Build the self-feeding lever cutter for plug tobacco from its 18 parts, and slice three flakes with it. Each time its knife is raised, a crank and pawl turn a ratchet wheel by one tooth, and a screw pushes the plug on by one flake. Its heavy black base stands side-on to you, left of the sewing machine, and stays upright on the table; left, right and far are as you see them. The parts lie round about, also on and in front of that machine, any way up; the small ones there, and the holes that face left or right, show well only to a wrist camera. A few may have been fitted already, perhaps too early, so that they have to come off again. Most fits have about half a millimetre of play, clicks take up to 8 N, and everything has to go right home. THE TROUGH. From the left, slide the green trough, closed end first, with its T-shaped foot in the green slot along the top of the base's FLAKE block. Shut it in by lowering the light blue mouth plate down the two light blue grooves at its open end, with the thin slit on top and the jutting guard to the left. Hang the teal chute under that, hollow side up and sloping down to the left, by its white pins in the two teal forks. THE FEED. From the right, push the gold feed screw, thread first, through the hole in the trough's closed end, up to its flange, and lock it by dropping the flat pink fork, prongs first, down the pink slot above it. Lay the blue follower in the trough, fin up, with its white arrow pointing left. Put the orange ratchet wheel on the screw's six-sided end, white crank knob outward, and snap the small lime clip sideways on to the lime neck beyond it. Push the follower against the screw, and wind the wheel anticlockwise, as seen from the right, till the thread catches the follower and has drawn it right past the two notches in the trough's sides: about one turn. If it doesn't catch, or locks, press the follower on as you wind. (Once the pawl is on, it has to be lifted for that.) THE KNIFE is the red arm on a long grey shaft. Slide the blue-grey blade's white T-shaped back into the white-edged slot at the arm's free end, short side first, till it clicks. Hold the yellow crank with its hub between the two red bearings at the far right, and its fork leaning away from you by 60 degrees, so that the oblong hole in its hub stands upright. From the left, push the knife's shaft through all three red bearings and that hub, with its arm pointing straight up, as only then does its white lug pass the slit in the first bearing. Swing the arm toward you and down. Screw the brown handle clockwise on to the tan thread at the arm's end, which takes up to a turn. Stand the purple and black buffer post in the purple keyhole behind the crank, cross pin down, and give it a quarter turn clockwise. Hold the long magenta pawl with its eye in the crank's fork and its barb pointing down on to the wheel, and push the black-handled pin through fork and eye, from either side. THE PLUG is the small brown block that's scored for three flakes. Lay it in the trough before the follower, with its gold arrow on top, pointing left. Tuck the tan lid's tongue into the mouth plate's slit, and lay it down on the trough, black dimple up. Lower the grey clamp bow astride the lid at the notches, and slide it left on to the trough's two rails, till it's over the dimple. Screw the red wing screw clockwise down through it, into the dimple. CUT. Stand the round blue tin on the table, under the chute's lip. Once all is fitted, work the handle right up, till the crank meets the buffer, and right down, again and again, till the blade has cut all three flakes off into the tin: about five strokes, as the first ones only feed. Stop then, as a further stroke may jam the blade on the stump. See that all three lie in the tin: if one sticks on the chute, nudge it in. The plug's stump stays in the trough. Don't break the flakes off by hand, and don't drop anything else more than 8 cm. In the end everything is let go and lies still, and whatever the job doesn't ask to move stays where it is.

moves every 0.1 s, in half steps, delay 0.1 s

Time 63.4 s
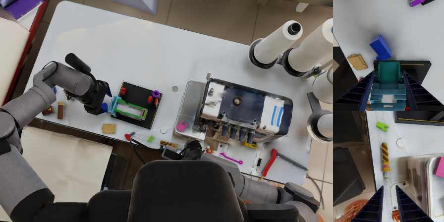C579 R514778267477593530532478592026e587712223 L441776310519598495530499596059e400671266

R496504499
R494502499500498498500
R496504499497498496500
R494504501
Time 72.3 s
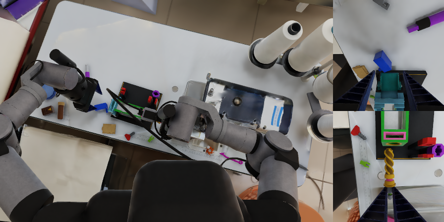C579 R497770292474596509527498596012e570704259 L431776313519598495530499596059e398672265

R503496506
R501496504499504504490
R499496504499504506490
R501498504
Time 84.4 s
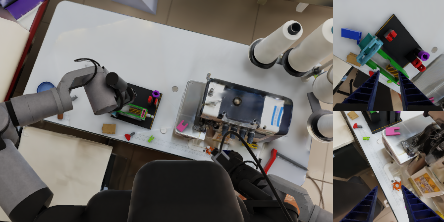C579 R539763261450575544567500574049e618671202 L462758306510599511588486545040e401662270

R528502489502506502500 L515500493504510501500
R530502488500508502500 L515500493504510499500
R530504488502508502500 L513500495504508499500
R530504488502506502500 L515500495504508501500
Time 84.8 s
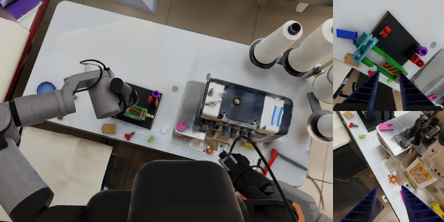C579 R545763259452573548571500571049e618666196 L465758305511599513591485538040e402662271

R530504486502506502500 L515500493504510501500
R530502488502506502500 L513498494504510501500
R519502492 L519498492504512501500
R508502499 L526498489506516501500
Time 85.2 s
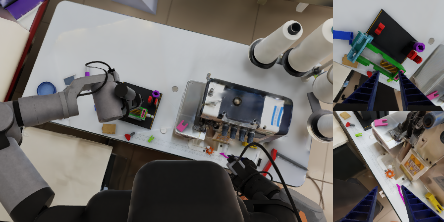C579 R550764257453572551573500568049e617663191 L468758303511598515594484531040e404663272

L528500489508518501500
L526500487509518502500
L515500491504512501500
L517500491504512501500e504512501
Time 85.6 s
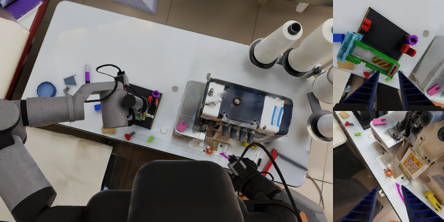C579 R550764257453572551573500568049e617663191 L473758301512597519597484520040e406664273

L523500492506514501500e506516501
L530500484506518501500
L526498487508518501500
L526500487508518501500
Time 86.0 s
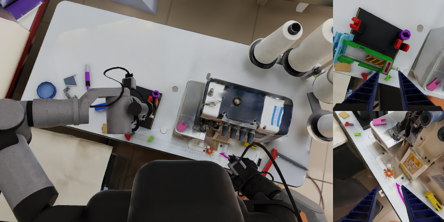C579 R550764257453572551573500568049e617663190 L478758299514597522598484508040e408666274

L526500487508518501500
L528500487508518501500
L526498487508518501500
L526498487509518502500
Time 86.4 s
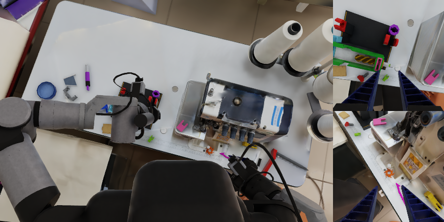C579 R550764257453572551573500568049e617663190 L484758297517595526599484495040e411668275

L526500487509518502500
L528500487508518501500
L524498487508516501500
L524498487508518501500
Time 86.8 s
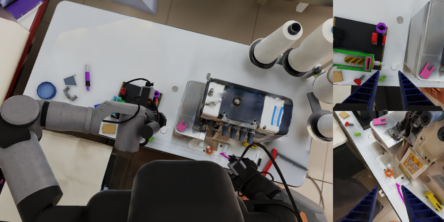C579 R550764257453572551573500568049e617663190 L489758294519594530597486482040e414669277

L526498487510518500500
L526500487511518502500e514518501
L526500485509516502500
L526500485506516501500
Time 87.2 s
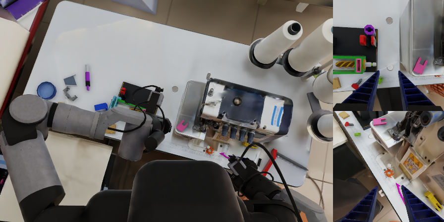C579 R550764257453572551573500568049e617663190 L494758292522592533594489469040e417672278

L526498485508518501500
L524498487510518500500
L524500485508516501500
L513500492504510501500
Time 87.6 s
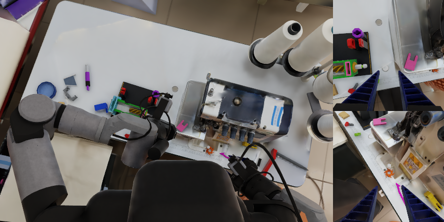C579 R550764257453572551573500568049e617663190 L499758289526590536590491458040e420673278

L513498494504510499500
L515498493506512501500
L518498488506512501500
L517498493506510501500
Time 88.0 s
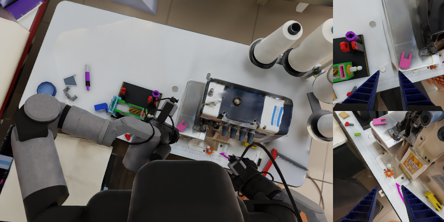C579 R550764257453572551573500568049e617663190 L502758287528589537587493451040e423674279

L515498493506510499500
L513498494506510499500e506510497
L509500494504508501500
L509500494502506502500
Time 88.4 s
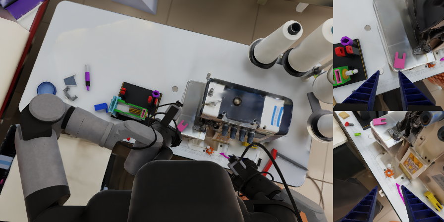C579 R550764257453572551573500568049e617663190 L505758286531587538583495445040e424675279

L509498496504506499500
L508500499504506499500
L507500495504506499500
L507500495504506499500
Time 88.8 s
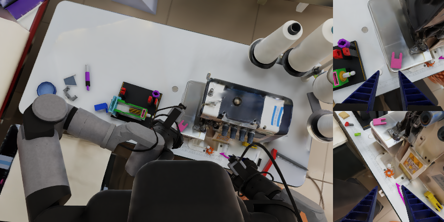C579 R550764257453572551573500568049e617663190 L507757286533586539581496442040e426676279

L507500493
L505500495502504502500
L506500497
L506500497502504500500
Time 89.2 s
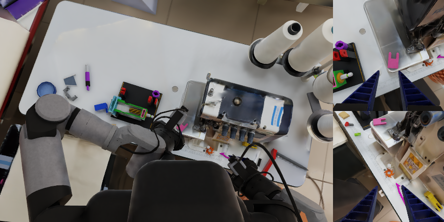C579 R550764257453572551573500568049e617663190 L508758284533586539580497440040e427677279

L506498499502504500500
L506500497502504500500
L506498497502506500500
L506500497
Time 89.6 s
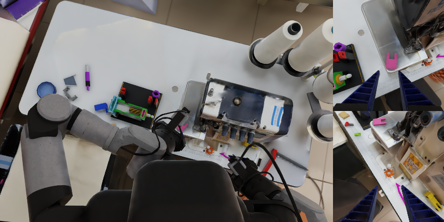C579 R550764257453572551573500568049e617663190 L509758284534585540578498438040e427677279

L506498497502504500500
L507498497504504501500
L506498499504504501500
L504500499
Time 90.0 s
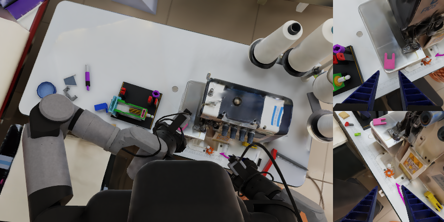C579 R550764257453572551573500568049e617663190 L510757283535585540577499436040e428677279

hold
hold
hold
L503510506
L506520509
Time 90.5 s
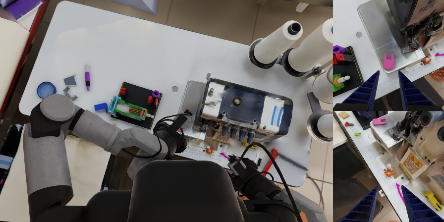C579 R550764257453572551573500568049e617663190 L510758284535584541576499435040e429678279

L503520507
L503518504
L505516503
L505514503
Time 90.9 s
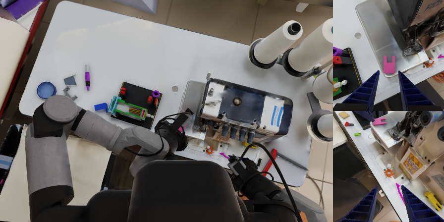C579 R550764257453572551573500568049e617663190 L511762285535584541576499435040e430679279

L502508502
L502506502
L502508502
L502510502
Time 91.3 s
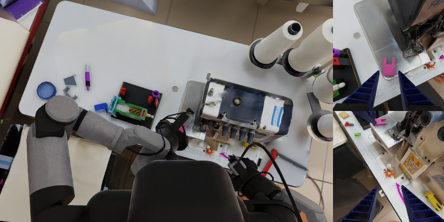C579 R550764257453572551573500568049e617663190 L512763286535584541576499435040e430680279

L502510502
L502508502
L502504500500500500460
L500502498500500500460
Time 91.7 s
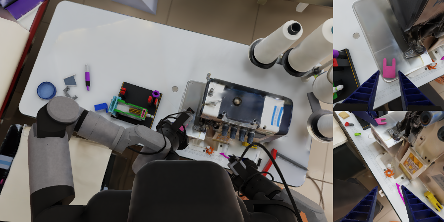C579 R550764257453572551573500568049e617663190 L512764286535584541576499435027e431680278

L500502498500500500474
L498502500498500500476
L498500500498500500476
L498500500500500500476
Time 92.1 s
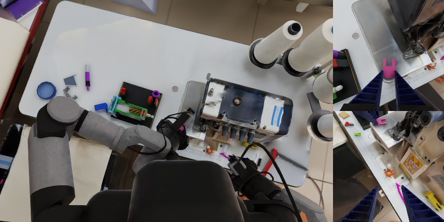C579 R550764257453572551573500568049e617663190 L513764286535584540576499435025e431681278

L498502498
hold
hold
hold
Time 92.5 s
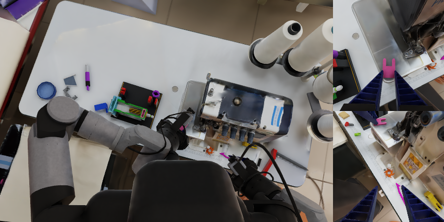C579 R550764257453572551573500568049e617663190 L513764286536584541576499435025e431681278

L500500500500500500514
L500500500500500500507
L500500500500500500505
hold
hold
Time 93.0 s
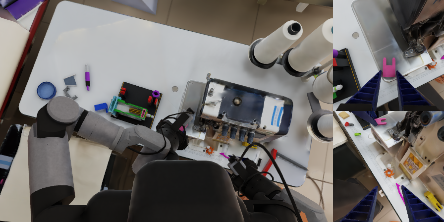C579 R550764257453572551573500568049e617663190 L512765286535584540576499435032e431681278

hold
L502500502
L500502500
L500502500500500500468
L500502498498500500468
L500502500498500500476
L500502500500500500476
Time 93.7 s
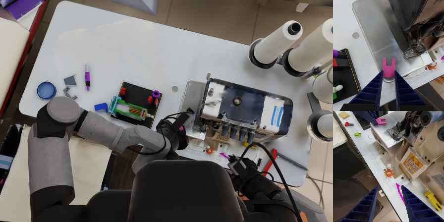C579 R550764257453572551573500568049e617663190 L512765286535584540576499435025e431681278

L500502500500500500476
hold
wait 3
L500486498
L500472498
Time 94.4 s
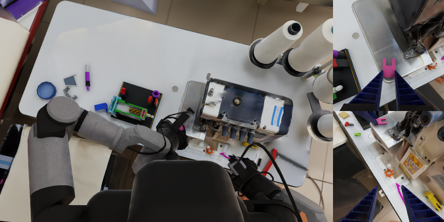C579 R550764257453572551573500568049e617663190 L512764286535585540576499435025e430680279

L502476502
L503490504
L501496504
L501496504
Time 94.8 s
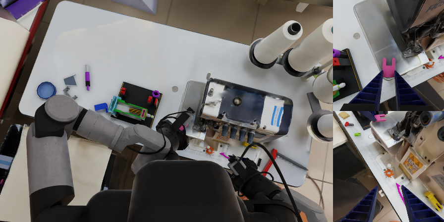C579 R550764257453572551573500568049e617663190 L512762286535585540576499435025e430678279

L502496502
L502496502
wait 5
L493498505487488498490
L485496509475478497490
L481492518472474493490
L481492516472474493490
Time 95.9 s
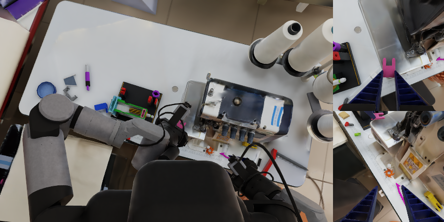C579 R550764257453572551573500568049e617663190 L510761286533588533582491444025e428677279

L481494516471472495490
L482494513470472493490
L483494515472474493490
L480496514472474493490
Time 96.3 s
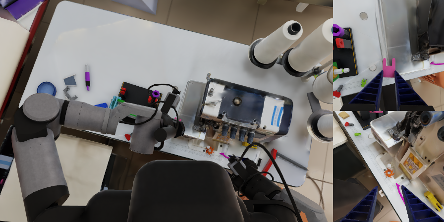C579 R550764257453572551573500568049e617663190 L506760289532593520590477464025e422674279

L480498514472472493490e473506489
L478498514472472493490e473508487
L478498510470472493490
L478498512470472493490
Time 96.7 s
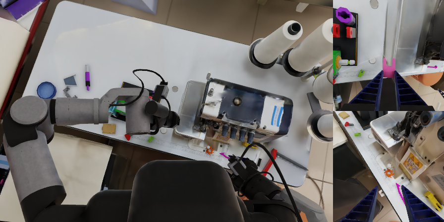C579 R550764257453572551573500568049e617663190 L502759291534594504594466490025e417673277

L478498512472472493490
L478498512472472493490
L478498512472472493490
L476498513472472493490
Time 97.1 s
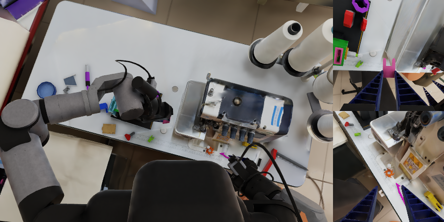C579 R550764257453572551573500568049e617663190 L498758292539592493592462512025e413674275

L474498511470472493490
L476498511470472491490
L476498511472472491490
L473498509472472493490
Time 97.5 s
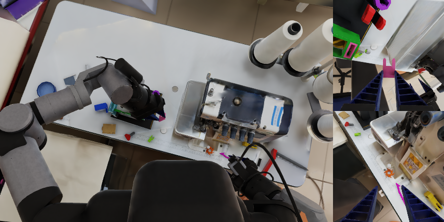C579 R550764257453572551573500568049e617663190 L493756294548586481583463541025e410676272

L473498509472472493490
L473496509472470491490
L473498509470470491490
L473498509470472493490
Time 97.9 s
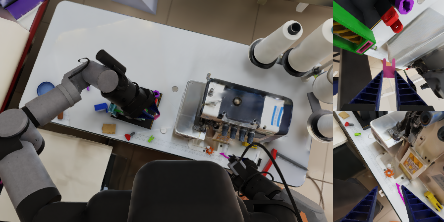C579 R550764257453572551573500568049e617663190 L488755295557578474571469563025e407679269

L476498511472472491490
L477498508472472491490e494524481
L475500507472472491490
L477498508472472491490
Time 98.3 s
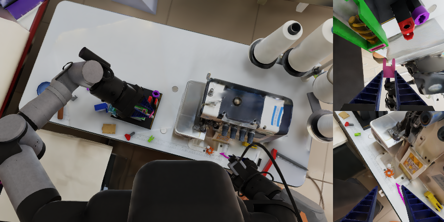C579 R550764257453572551573500568049e617663190 L484754297567568472555479581025e406682266

L475504509472474493490
L479506506476476492490
L482506503482482493490
L486508503487486496490
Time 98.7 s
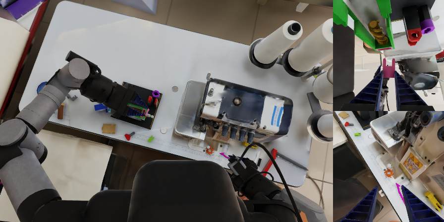C579 R550764257453572551573500568049e617663190 L480754298575560472541491591025e405686264

L491506504489488498490
L490506502489490498490
L490506502489490496490
L492508501491490496490
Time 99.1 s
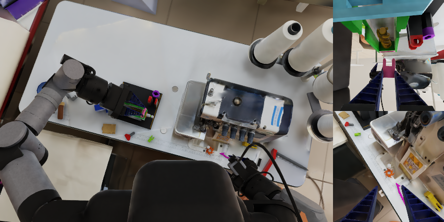C579 R550764257453572551573500568049e617663190 L478755299578556474534497594025e405687263

L490508502491490498490
L494506499494494499490
L498504498
hold
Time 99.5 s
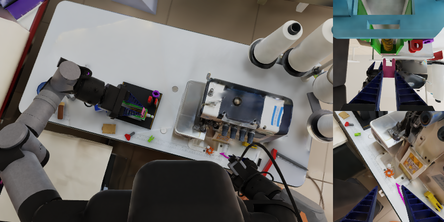C579 R550764257453572551573500568049e617663190 L477756299580555475530500595025e406688262

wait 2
L498506498
L496508499499498496490
L496510499
L496512501
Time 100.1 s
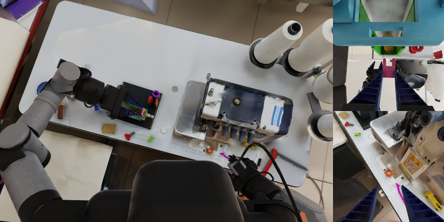C579 R550764257453572551573500568049e617663190 L477757299581553475530500596025e406689262

L500512500
L500514500
L498514500
L498516500
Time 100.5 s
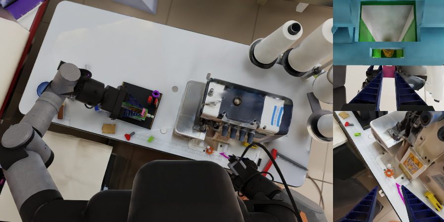C579 R550764257453572551573500568049e617663190 L477759299581553476529499596025e408691263

L500516500
L500512500
L500510500
L500510500
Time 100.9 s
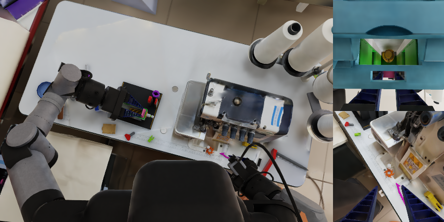C579 R550764257453572551573500568049e617663190 L477762299581553476529500596025e410692263

L500510498
L500510500
L500506500
hold
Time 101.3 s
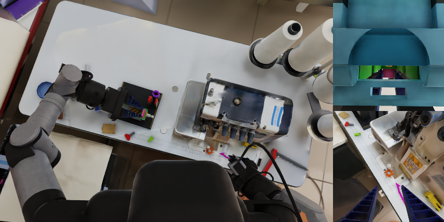C579 R550764257453572551573500568049e617663190 L477763299581553476529500596025e412693263

hold
hold
L500502500500502500514
L500500500500502500514
L500500500500500502512
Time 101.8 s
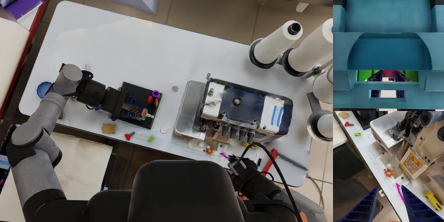C579 R550764257453572551573500568049e617663190 L477763299581553475530500596035e412693264

hold
hold
hold
hold
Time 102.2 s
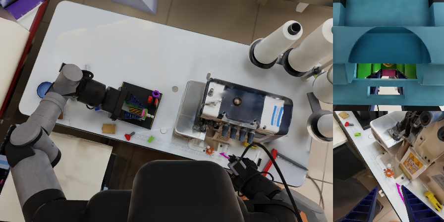C579 R550764257453572551573500568049e616664190 L477763299581553475529500596037e412692264

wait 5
R494510503504502499500 L493498503
R489520508508506501500 L487494505
R489526508509506502500 L483490505
R489526508509506504500 L485486509
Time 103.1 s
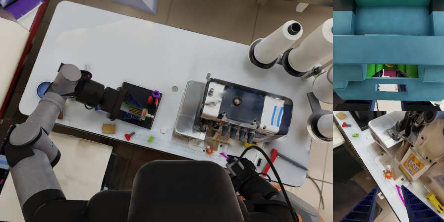C579 R549767258454569556575497566049e613669185 L474763299581554475530500596037e411692264

R490526510511506502500 L485486509
R491522508509504502500 L487488508
R491522506509504504500 L483488509507502503500
R493524507513504506500 L478488512510504508500
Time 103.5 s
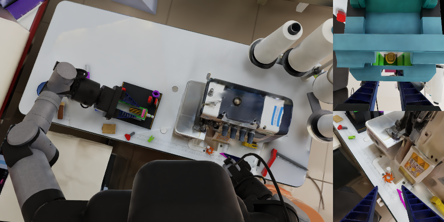C579 R546772260454564562578495563049e606677179 L471761300580555475530499595037e410690264

R495526507514504508500 L474488513512504510500
R499528504514504508500 L478488512512504508500
R499524504514502508500 L478490510512504510500
R502522502512500510500 L478492510512506512500
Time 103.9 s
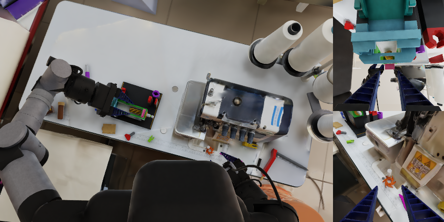C579 R545776261452555568579494561049e598683174 L466760302576561478532494594037e405687263

R503520504512500512500 L476490511513506514500
R503518504512500510500 L480492512512506512500
R505516503512500510500 L479492510512506510500
R505516503512498510500 L478492510512506512500
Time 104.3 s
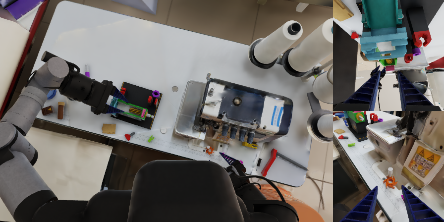C579 R544779261447543573579495560049e592690173 L460759304568571481537489592037e400681262

R505516505510498512500 L474490513515506514500
R505514505510498510500 L482490512512506512500
R505514503510496510500 L479490510512504510500
R503514504510496512500 L478490510514504512500
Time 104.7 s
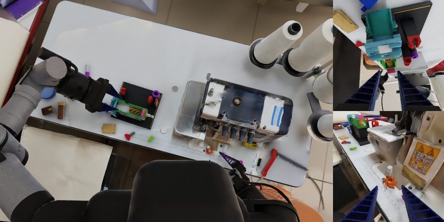C579 R545782261442532575578498562049e589697177 L455757306561578485542485590037e396677261

R503514504510496512500 L474492511515506514500
R502514502508496513500 L481492508510506510500
R502510502503496506500 L479490510510506510500
R500504502 L476490513513506514500
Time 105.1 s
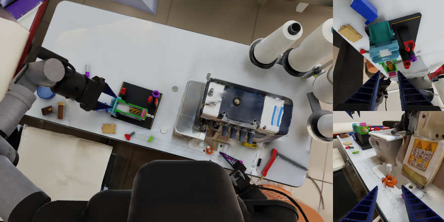C579 R545784262438523575577500564049e587702182 L450756308553584490546481587037e393672259

L476490513515506514500
L481490510512506510500e488490488
L479492510512504510500e488492488
L478490510512504512500
